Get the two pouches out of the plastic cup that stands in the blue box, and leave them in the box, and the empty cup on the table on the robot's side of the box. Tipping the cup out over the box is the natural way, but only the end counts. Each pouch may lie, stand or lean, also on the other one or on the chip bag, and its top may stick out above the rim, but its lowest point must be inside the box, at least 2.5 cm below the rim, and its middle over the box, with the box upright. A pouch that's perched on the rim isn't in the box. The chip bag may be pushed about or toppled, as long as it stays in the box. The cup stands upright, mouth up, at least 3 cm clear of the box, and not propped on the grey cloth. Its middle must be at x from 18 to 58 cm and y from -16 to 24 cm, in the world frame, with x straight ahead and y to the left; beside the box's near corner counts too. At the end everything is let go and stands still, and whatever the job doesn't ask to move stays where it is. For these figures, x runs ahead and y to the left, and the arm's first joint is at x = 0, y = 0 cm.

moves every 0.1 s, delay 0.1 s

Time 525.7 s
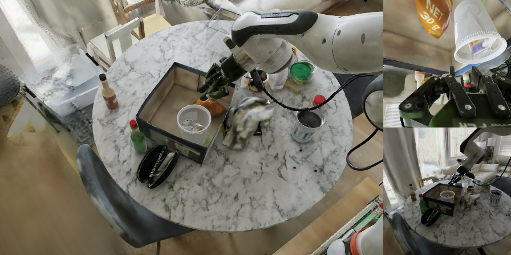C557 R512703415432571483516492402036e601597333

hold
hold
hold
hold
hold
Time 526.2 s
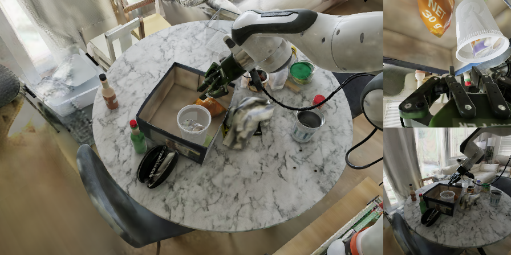C557 R511703416431571483516492402036e601598334

hold
R490508500
R479517501
R474522501
R472526502
R478529504
R483529505
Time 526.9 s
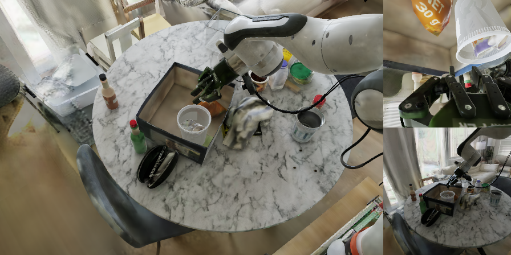C557 R505708414431570481517490402036e598601337

R490523506503501499500
R494521505503501499500
R496518503503502499500
R496517502503502499500
R497515501503502499500
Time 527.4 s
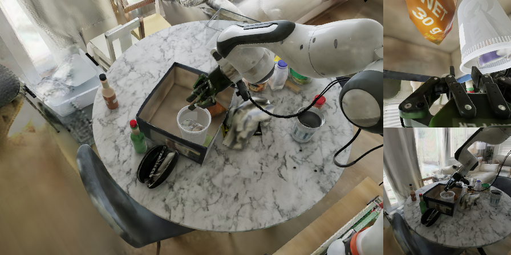C557 R501716414430569480518490402036e595605341

R498514500503502498500
R499513500503502498500
R499513500503502498500
R500511500503501498500
R500510500502501498500
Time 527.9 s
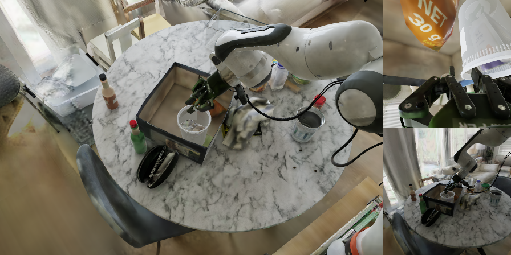C557 R501719413430569481518490402036e594606342

R501509500502502498500
R500507501502502498464
R500507501503502498464
R501506502503502498467
R501505502503501498476
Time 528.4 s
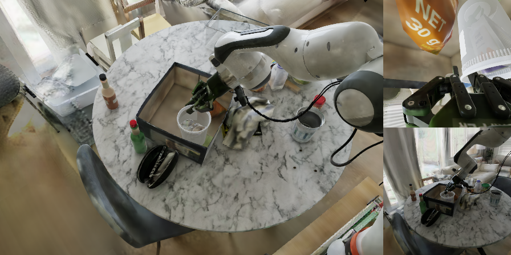C557 R500721413430569480518490402020e594606342

R501505501503501498485
R501505501503501498493
R501505501503501498494
R502504501502501498494
R502504500
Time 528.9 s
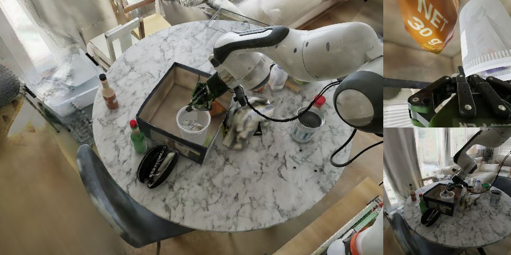C557 R500721413430569482517491402007e594606342

R503504499
R503504498
R503503498
R503503498
R503503498
R503503498
R503491499
R503479499500500498494
R502457500500498496494
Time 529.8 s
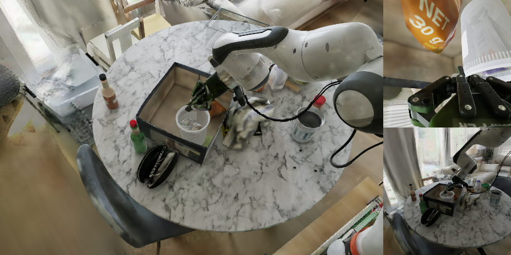C557 R500721414431570483516493402007e594605341

R501435500500496494494
R499418501500493489494
R499429498499494491494
R500429497499492488494
R501447496499490484494
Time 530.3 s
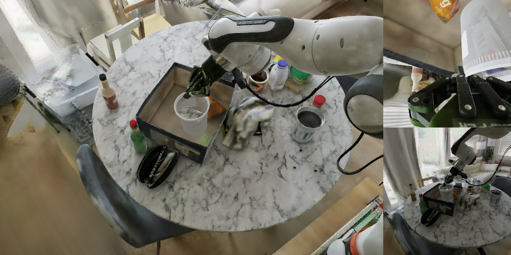C557 R498703416437576484522497402007e595601336

R502459498500487479494
R501470500502487477494
R500478503503487476494
R500488506504487475494
R501495509505488475494
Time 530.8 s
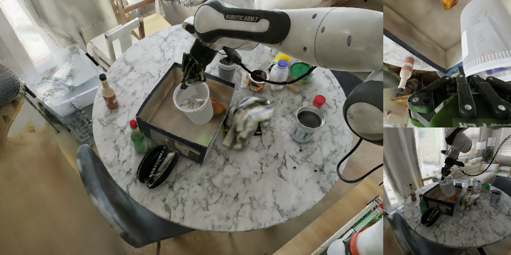C557 R496691413461590480541497409007e591602334

R502500512507488475494
R503502513508488476494
R504502514510488476494
R505502515511487477494
R506502515512487478494
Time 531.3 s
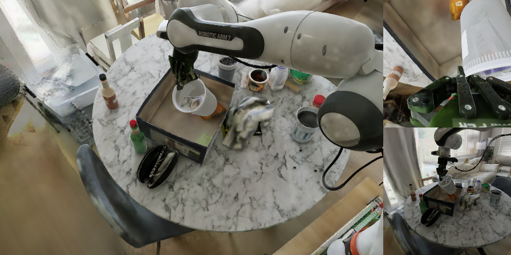C557 R493693414485598486557497418007e583607335

R507502516513487479494
R509501516514486480494
R510501517514485480494
R511500517515485481494
R511500518516485482494
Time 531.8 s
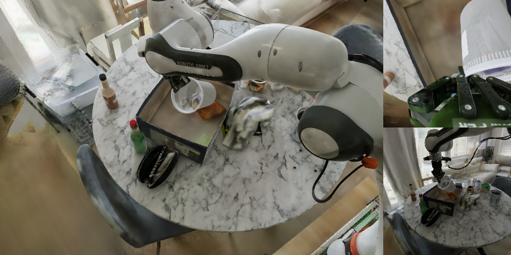C557 R490698416508600505574498433007e574613334

R511501519517484484494
R510501521519484486494
R510503521520484487494
R512504520520484488494
R512504520520483489494
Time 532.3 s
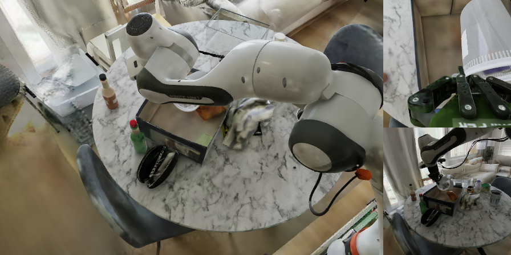C557 R488703419517595527587498450007e570614330

R513502521520483490494
R515500521520483491494
R515497521520483492494
R516495519521484494494
R516494518521484496494
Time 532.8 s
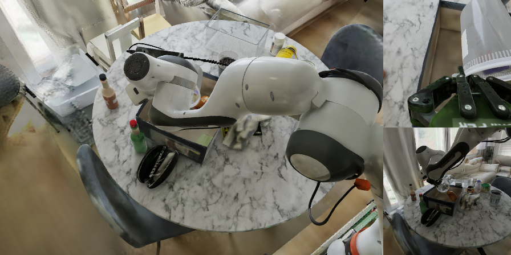C557 R485710424514584552597499476007e568614326

R516495513521485498494
R516495510520485499494
R516495507520484501494
R516495505519484502494
R517491506519490503494
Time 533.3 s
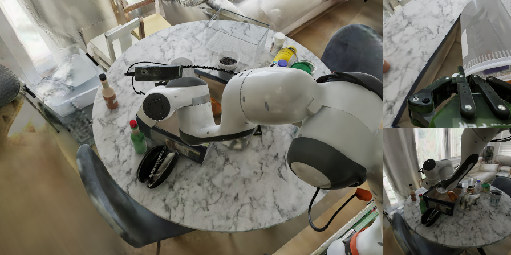C557 R484716425496568573600499506007e567612322

R517487508519497504494
R514481511519502505494
R510477513519504505494
R508475516519504505494
R509474519519505505494
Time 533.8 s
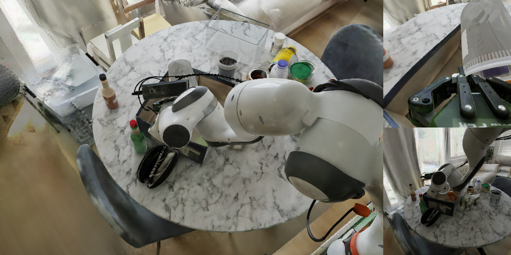C557 R486717423489556582599500513007e566611317

R509468520519505505494
R508462521519505505494
R507455520518505505494
R508451518517505506494
R509458517514505505494
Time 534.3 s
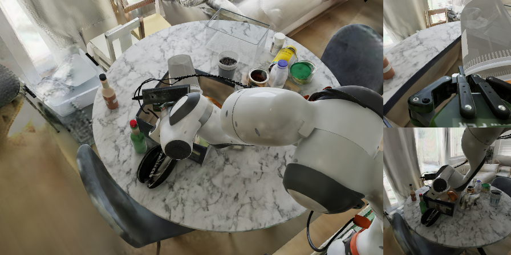C557 R486712424488543589599500513007e564611313

R510465515511504505494
R511471514509504505494
R512475514508504504494
R512476514507504504494
R511476514507504504494
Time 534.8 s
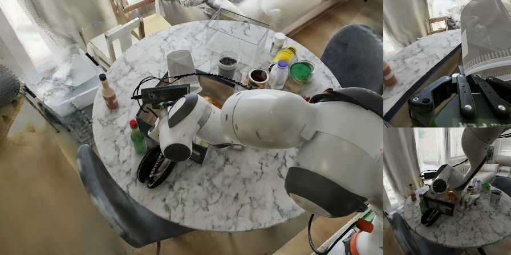C557 R485708425488538592599500513007e564610311

R509479512506504504494
R506485508504503503494
R503493503
hold
hold
